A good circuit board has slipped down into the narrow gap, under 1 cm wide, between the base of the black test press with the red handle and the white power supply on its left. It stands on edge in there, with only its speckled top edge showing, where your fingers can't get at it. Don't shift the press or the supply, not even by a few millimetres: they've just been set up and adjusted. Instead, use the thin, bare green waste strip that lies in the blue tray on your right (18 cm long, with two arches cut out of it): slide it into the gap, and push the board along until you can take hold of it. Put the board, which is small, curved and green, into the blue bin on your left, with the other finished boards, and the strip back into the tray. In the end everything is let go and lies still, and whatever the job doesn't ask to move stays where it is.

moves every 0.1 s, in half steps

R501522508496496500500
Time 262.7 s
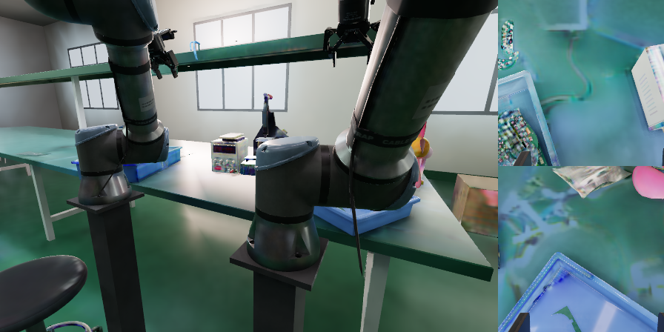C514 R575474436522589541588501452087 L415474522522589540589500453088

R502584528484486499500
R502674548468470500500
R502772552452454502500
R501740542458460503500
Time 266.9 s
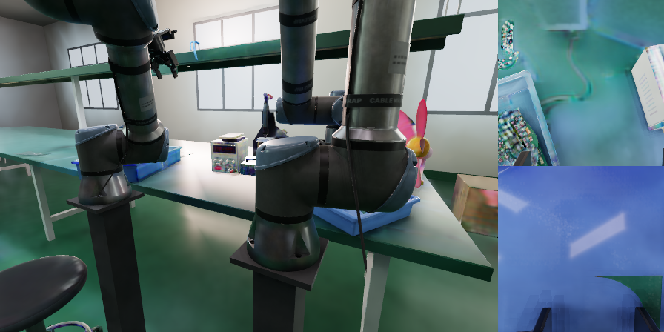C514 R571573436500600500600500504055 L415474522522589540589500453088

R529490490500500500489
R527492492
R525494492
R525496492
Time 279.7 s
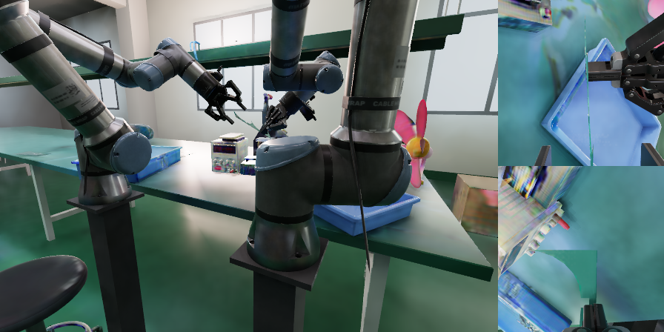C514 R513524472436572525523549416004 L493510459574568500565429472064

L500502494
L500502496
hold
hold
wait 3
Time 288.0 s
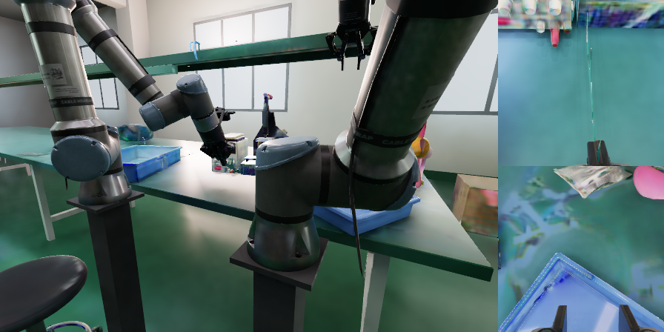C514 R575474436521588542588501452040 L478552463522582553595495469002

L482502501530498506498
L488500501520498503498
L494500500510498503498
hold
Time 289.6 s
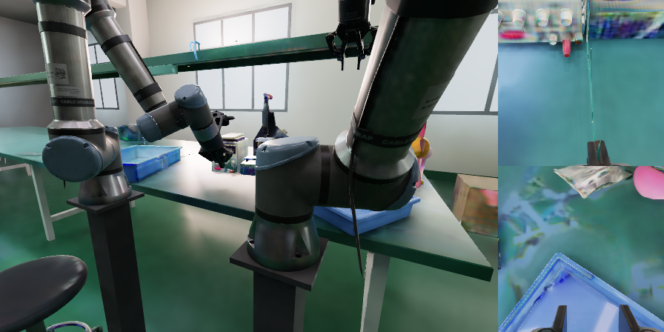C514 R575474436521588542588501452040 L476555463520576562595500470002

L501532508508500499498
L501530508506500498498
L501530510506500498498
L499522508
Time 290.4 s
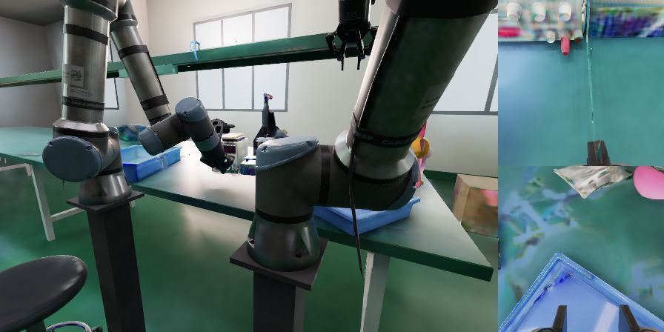C514 R575474436521588542588501452040 L477560466521573565595500470002

L501512514504500498498
L501510514
L501508512
L501508512
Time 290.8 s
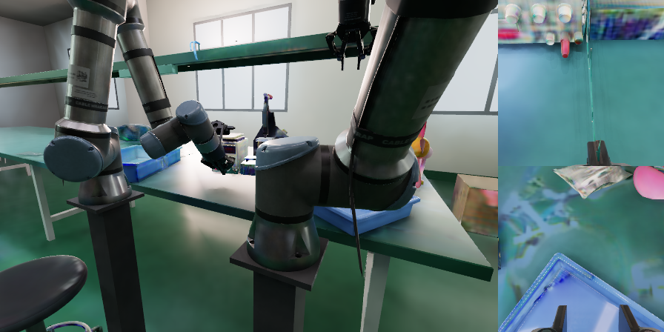C514 R575474436521588542588501452040 L478562467521572566595500470002

L501506512
L501506512
L501506510502500500498
L501504508
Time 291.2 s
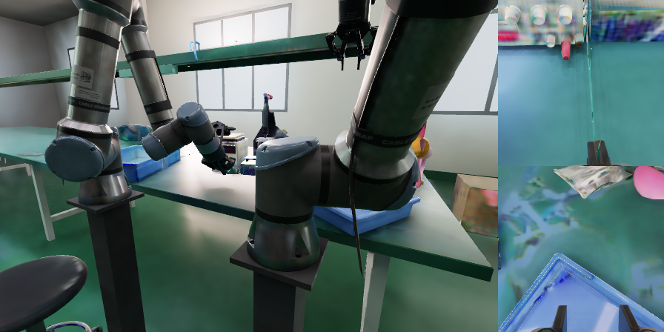C514 R575474436521588542588501452040 L478562469521571567595500470002

L501504508
L501502508
L501502508
L501502508
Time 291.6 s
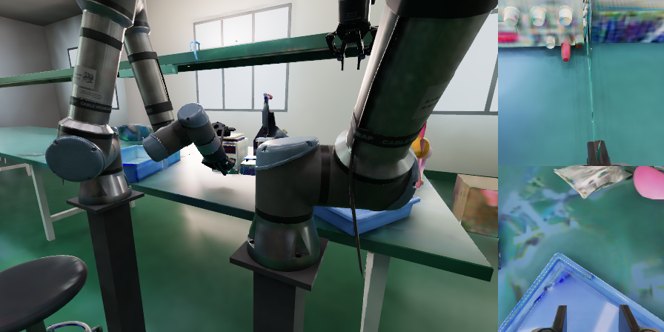C514 R575474436521588542588501452040 L478563469521571567595500470002

L501502508
L503504508502500498498
L503504508
L503504508
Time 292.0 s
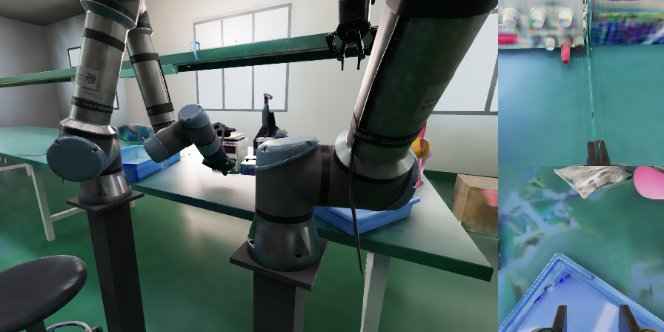C514 R575474436521588542588501452040 L478563470521571567595500470002

L501502508
L501502508
L502502506
L500502504
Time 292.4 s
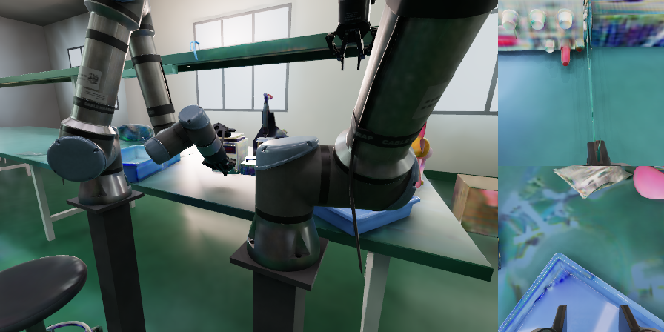C514 R575474436521588542588501452040 L479564471521570568595500470002

hold
hold
hold
hold
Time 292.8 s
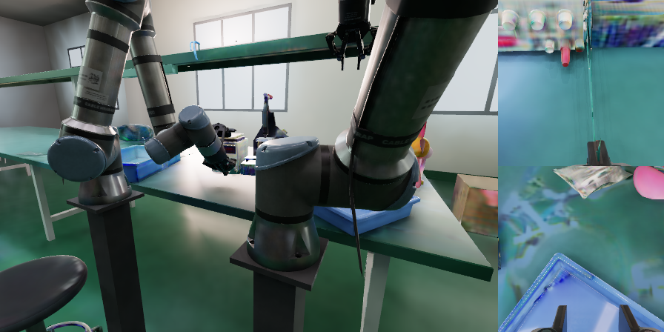C514 R575474436521588542588501452040 L479564471522570568595500470002

L500500504
L500502506500498498498
L501502510
L503502512
L503502514
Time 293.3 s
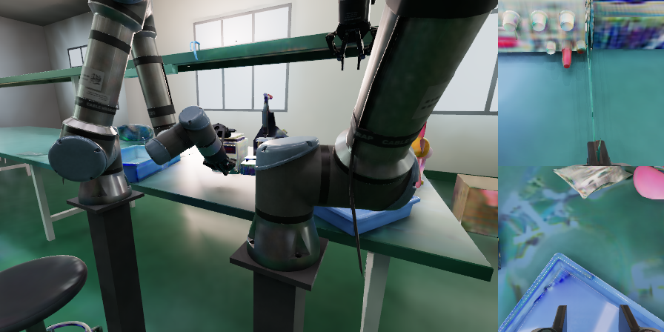C514 R575474436521588542588501452040 L479564472522570568596499470002

L505502514
L508502523
L510502529
L511504535
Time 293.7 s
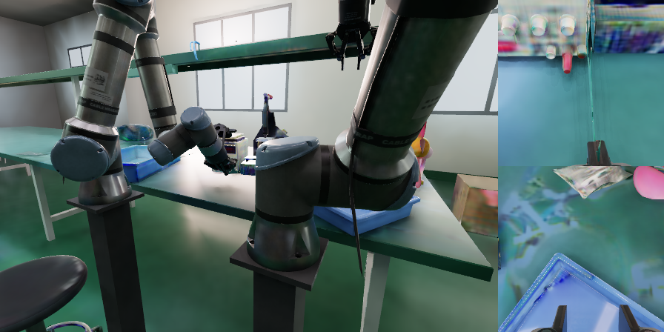C514 R575474436521588542588501452040 L479564475522570568596499471002

L513504539
L513504541
L513504541
L513502541
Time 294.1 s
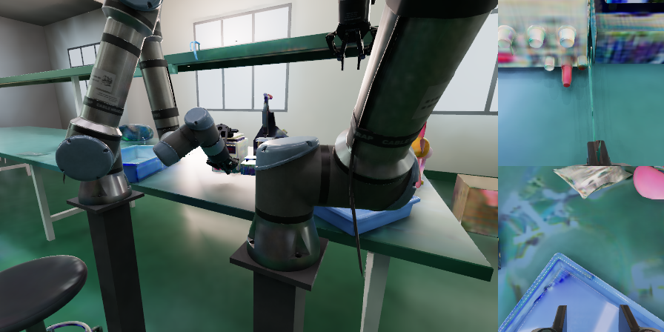C514 R575474436521588542588501452040 L481565480522570568596499471002

L513502541
L513502543
L515504543
L515504543
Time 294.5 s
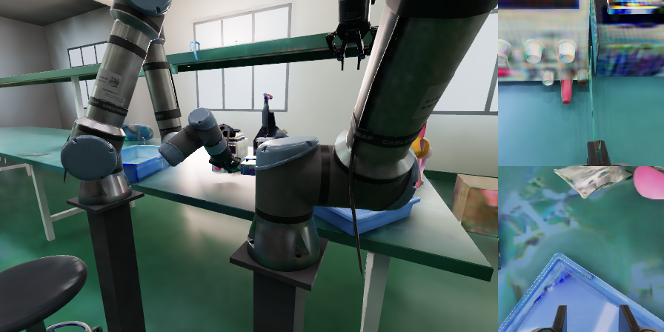C514 R575474436521588542588501452040 L482565484522570568596499471002

L515504543
L515504541
L513504541
L508496525
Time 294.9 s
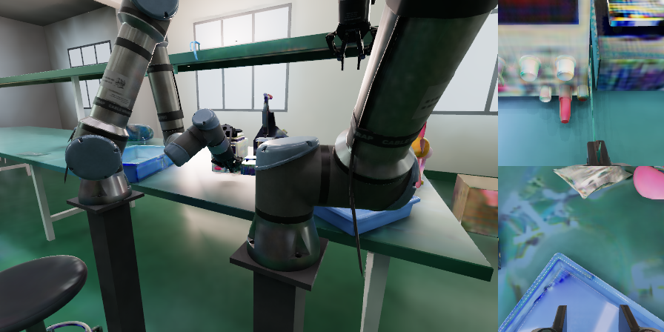C514 R575474436521588542588501452040 L484566490522570568596499471002

L502488506498500502498
L497480490
L494474477
L494470469496500502498
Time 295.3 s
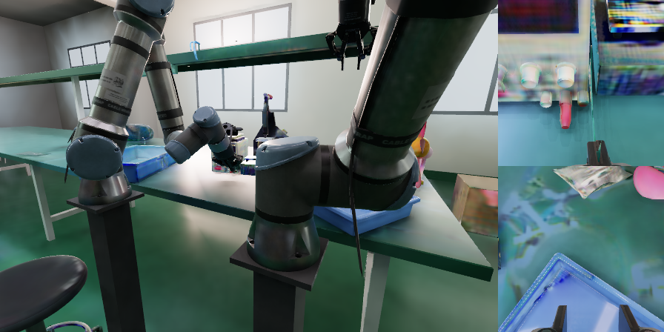C514 R575474436521588542588501452040 L484564489521571568596499471002

L492470467
L491470465
L491470465
L491470465496500502498
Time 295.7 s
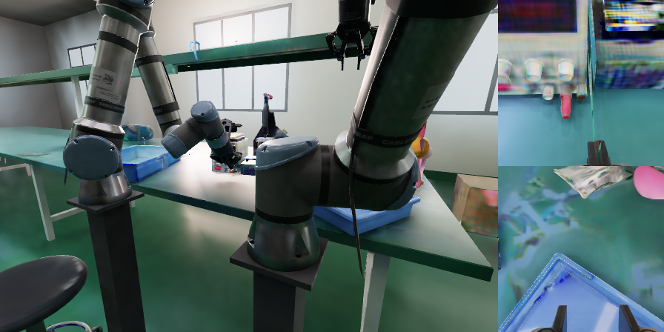C514 R575474436521588542588501452040 L483561485521572567596500471002

L491470465
L491468465
L491468465
L489468465496500502498
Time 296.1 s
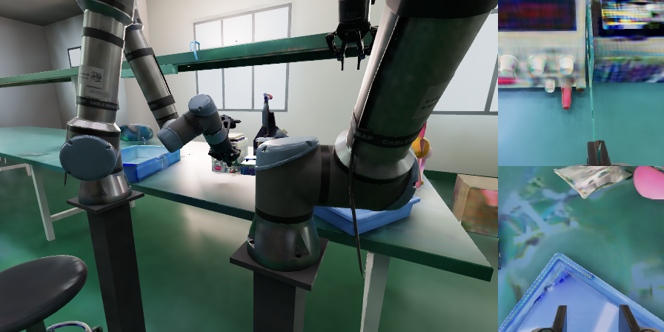C514 R575474436521588542588501452040 L482557481520573566596500471002

L489470465
L489470465
L489470465496500502498
L491470465
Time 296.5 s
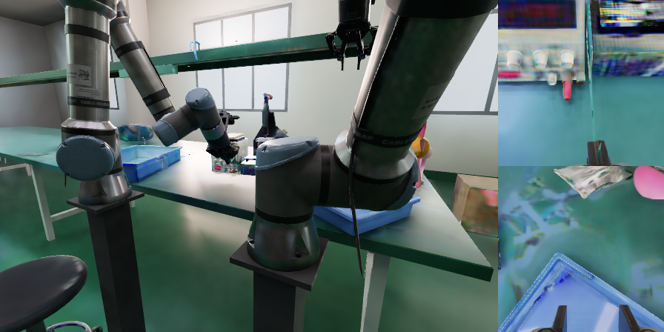C514 R575474436521588542588501452040 L480554477520574564596500471002

L491470465
L491470465496500502498
L491468465
L491468465
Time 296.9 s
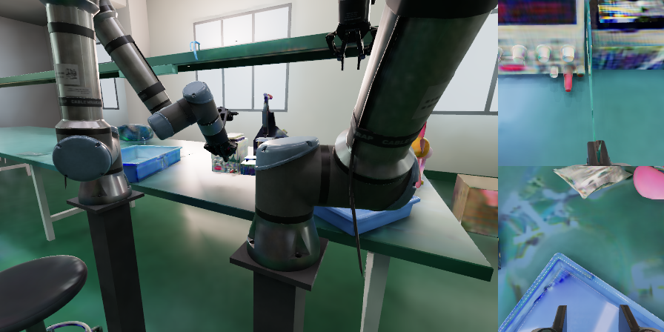C514 R575474436521588542588501452040 L479550473519575563596500471002

L491468465496500502498
L491468465
L491468465
L491468465496500502498
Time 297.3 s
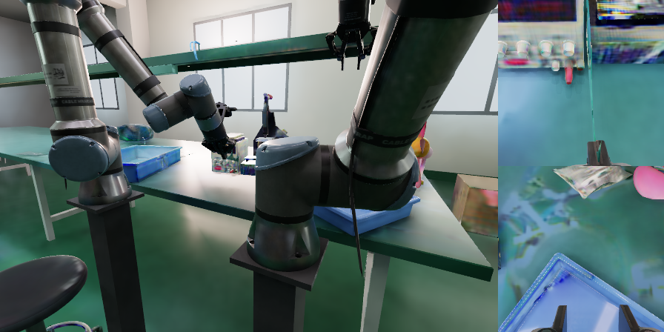C514 R575474436521588542588501452040 L478547469519576562596500471002

L493468465
L494474473
L495482482
L499488490
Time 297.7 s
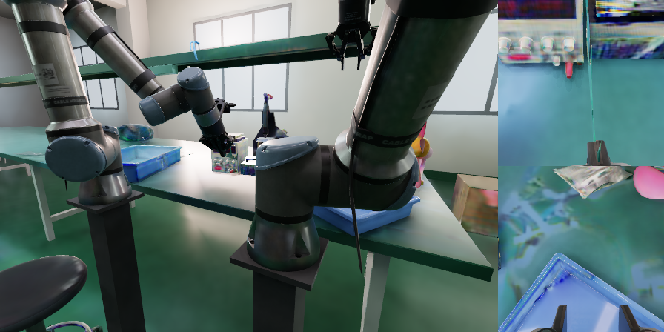C514 R575474436521588542588501452040 L477544466519577561596500471002

L498492494
L500496498
L500496498
hold
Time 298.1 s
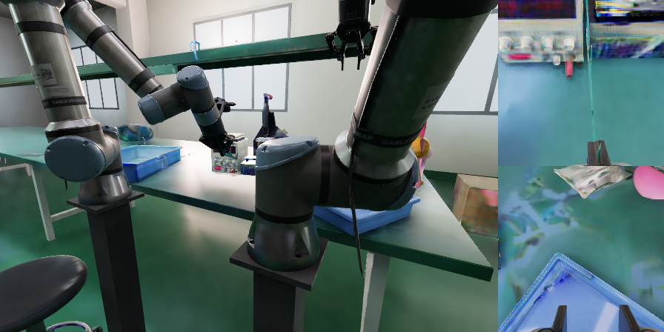C514 R575474436521588542588501452040 L477544465519577561596500471002

hold
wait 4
L508500499498504500498
L531498490496512502498
L566494479492526501498
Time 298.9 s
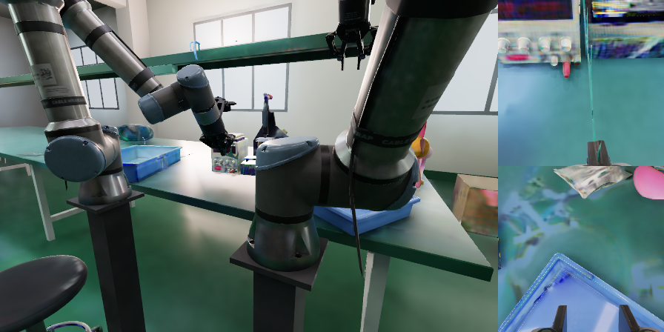C514 R575474436521588542588501452040 L478543465520577560595500469002

L605488462488542503498
L647480443484558505498
L682468423482576503498
L709456405482590501498
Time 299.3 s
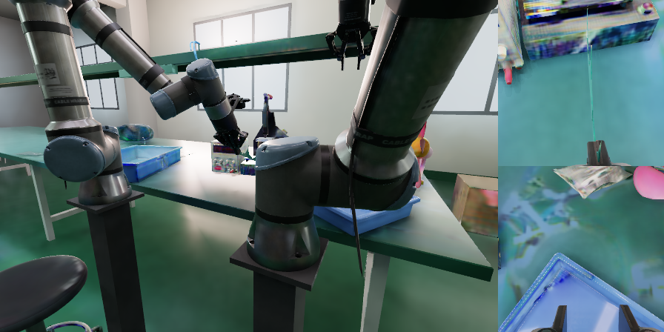C514 R575474436521588542588501452040 L494541459531581550586499449002

L727444390484600499498
L677452411488580497498
L682442401490586493498
L680434393495590490498
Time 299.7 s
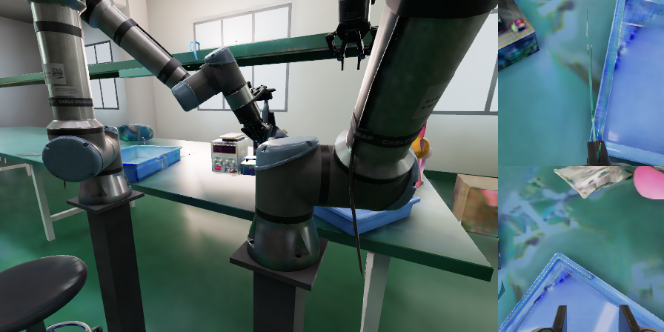C514 R575474436521588542588501452040 L518534447547583530561494421002

L689422380497598486498
L688412371499600482498
L676408373502598478498
L651412383504588478498
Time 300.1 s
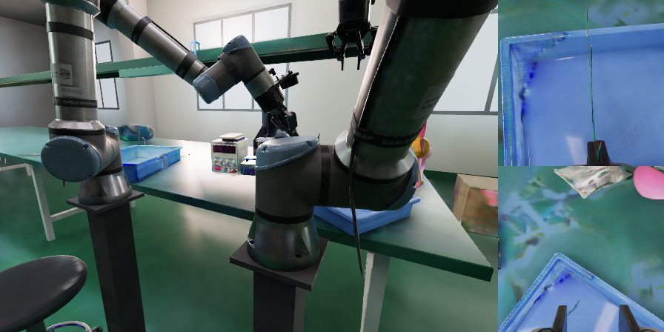C514 R575474436521588542588501452040 L538526434559580511529491405002

L622424401504572478498
L588442426503554482498
L556464452503534488498
L532480472503520492498
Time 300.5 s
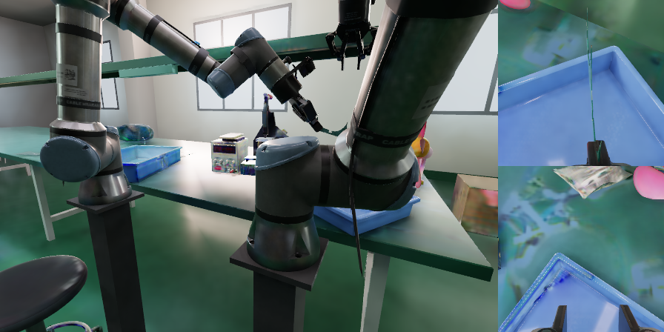C514 R575474436521588542588501452040 L552517423566575493499491400002

L515490485500510496498
L509496493
L504498496
hold
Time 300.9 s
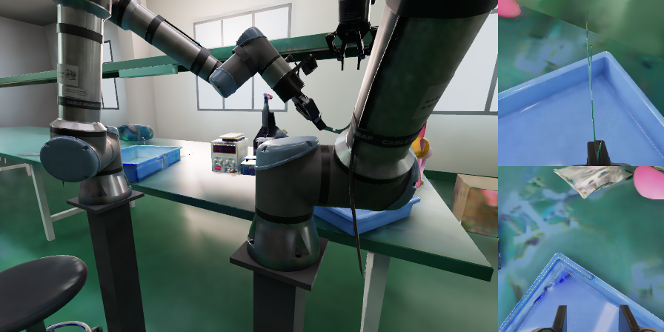C514 R575474436521588542588501452040 L554516422567574491496492400002

hold
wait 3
L502516500498502502498
L508556499489508507498
L516610499475514516498
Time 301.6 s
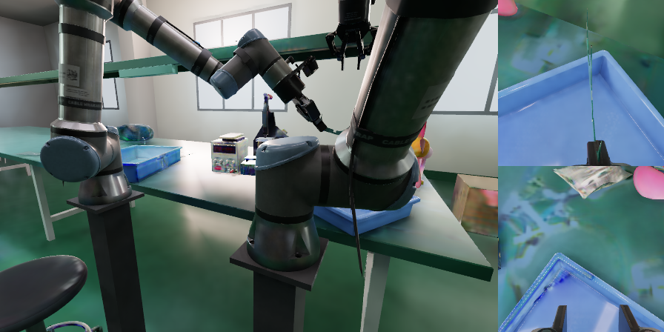C514 R575474436521588542588501452040 L555518421566574489495490401002

L520666497460520523498
L520710497444524526498
L514730499430524527498
L504728502422522522498
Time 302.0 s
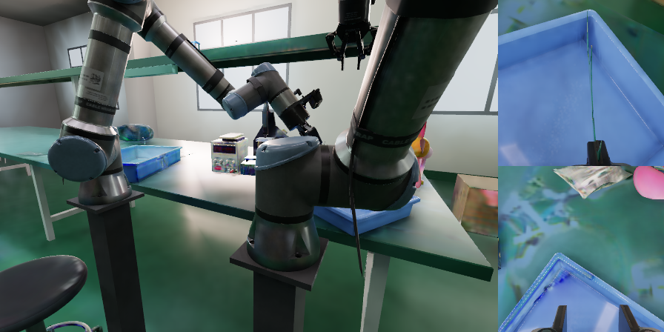C514 R575474436521588542588501452040 L557541421556576467488469406002

L495706508420518518498
L489668509427512513498
L489622509441506508498
L491578507460502505498
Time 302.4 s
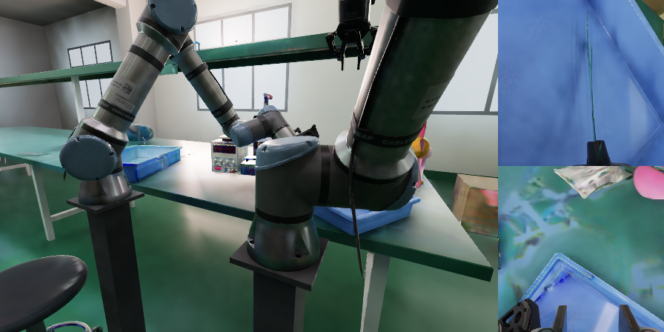C514 R575474436521588542588501452040 L557561422549567444485443419002

L494544506476500502498
L496522504488500501498
L498510502
L498506500
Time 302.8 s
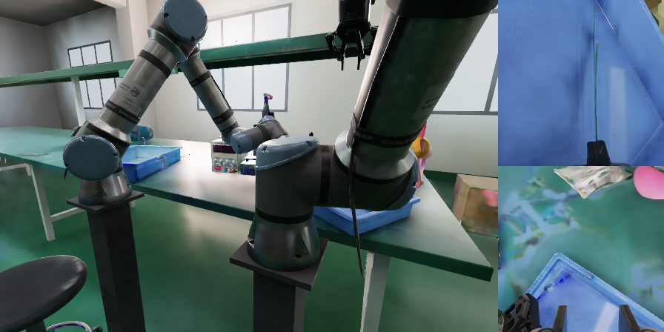C514 R575474436521588542588501452040 L556566422548561438485435425002

L498504500
L498504500
hold
hold
L498500500500500502535
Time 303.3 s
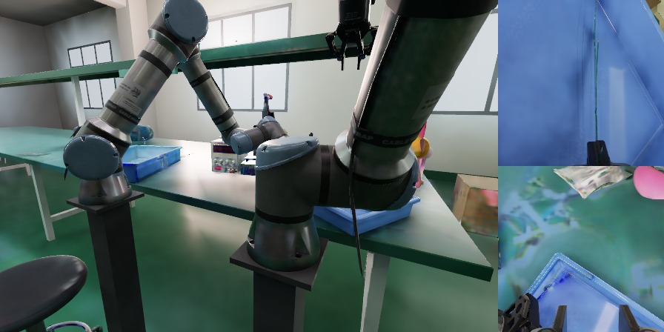C514 R575474436521588542588501452040 L556567422548561437485435425002

L498498502500500502535
L498496504500500502535
L498492506500500500534
L495482514500500498519
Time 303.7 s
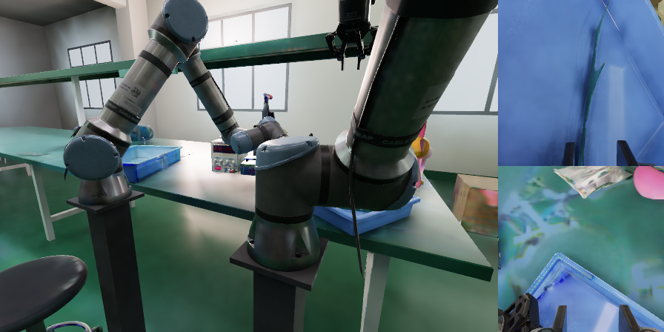C514 R575474436521588542588501452040 L555567423548562437486435425035

L495474520
L490468525
L490464527
L490462529
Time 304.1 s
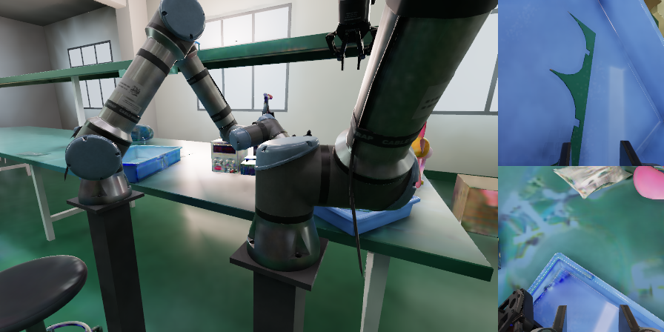C514 R575474436521588542588501452040 L554564425548562437486435425037

L490460531
L490460531
L488460531
L490468523
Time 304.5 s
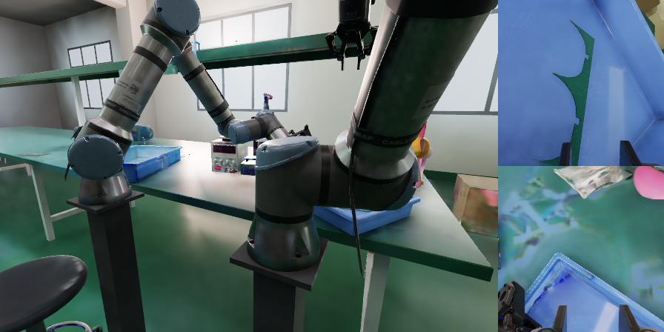C514 R575474436521588542588501452040 L553561429548561437486435425037

L495476516
L497484508
L500488504
L500492502
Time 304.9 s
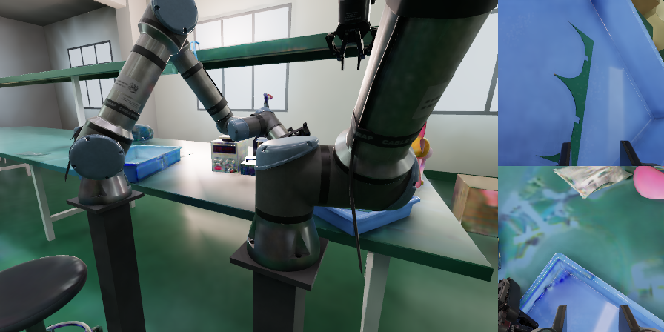C514 R575474436521588542588501452040 L552559431548561437486435425037

L502492500
L502494500
L502496500
hold
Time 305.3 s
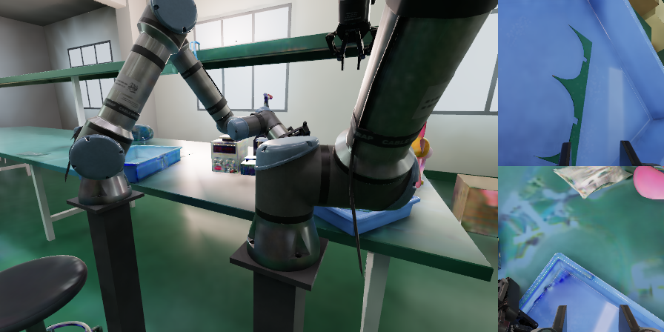C514 R575474436521588542588501452040 L552558431548561437486435425037

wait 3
L497496512504498500500
L487486543512490497500
L471468592525478494500
L449448649539464491500
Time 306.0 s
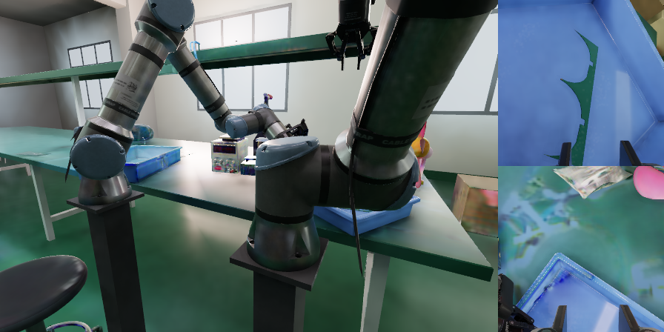C514 R575474436521588542588501452040 L551556436551563442487439422037

L423422705551446486500
L389398753563430483500
L405414706551442486500
L375396725557430484500
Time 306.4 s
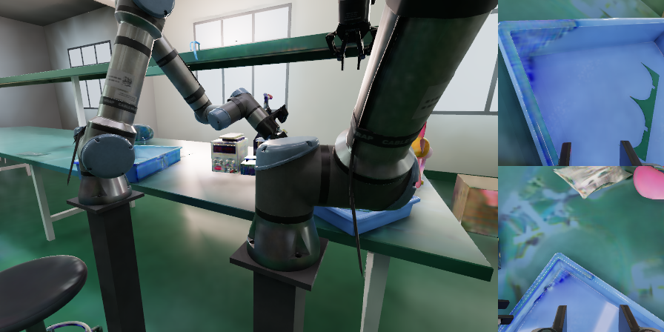C514 R575474436521588542588501452040 L543547458564569467502456410037

L402422663541448489500
L366398689549434484500
L325376704558420480500
L350396665547432483500
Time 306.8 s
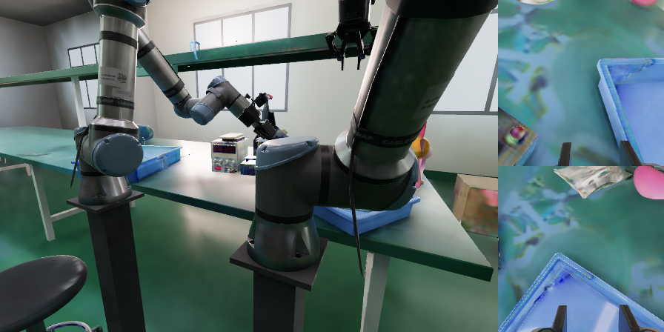C514 R575474436521588542588501452040 L529535481573568499523474406037

L313378671554420480500
L357410618539440485500
L327394620543432481500
L303386610546428479500
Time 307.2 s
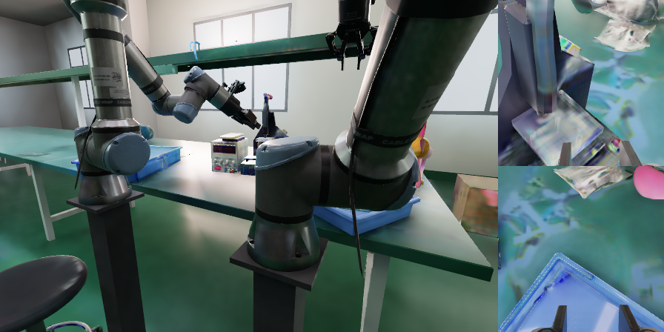C514 R575474436521588542588501452040 L507520502572558538552491415037

L288380599546424477500
L330406572536440481500
L348420551531448482500
L385442532523462488500
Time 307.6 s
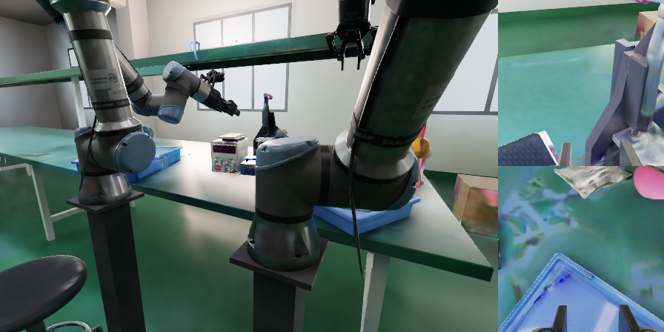C514 R575474436521588542588501452040 L485508512563543565572499431037

L422462518517474491500
L451478510510484495500
L474490504504490498500
L486498503
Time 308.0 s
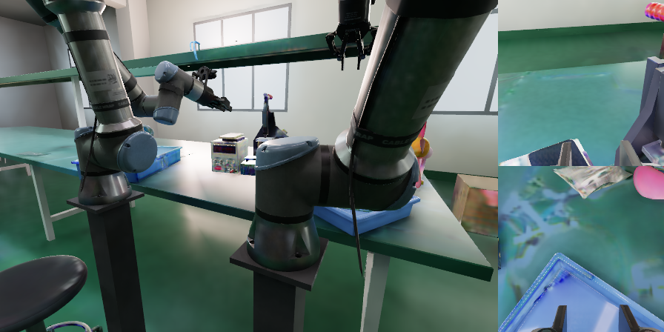C514 R575474436521588542588501452040 L478504514558538572578500437037

L492500501
L496502500
hold
hold
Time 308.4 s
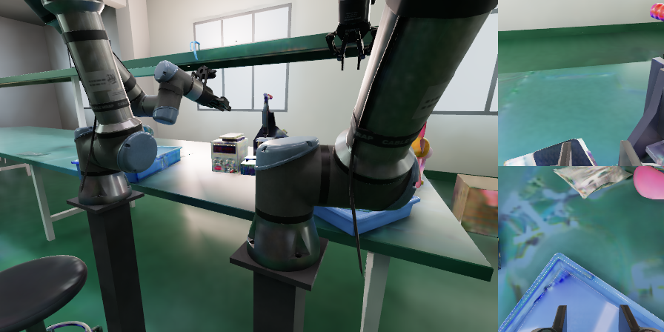C514 R575474436521588542588501452040 L477504514557538573579500438037

L502504502
L507506513496500500500
L516510527492500501500
L525516546486498505500
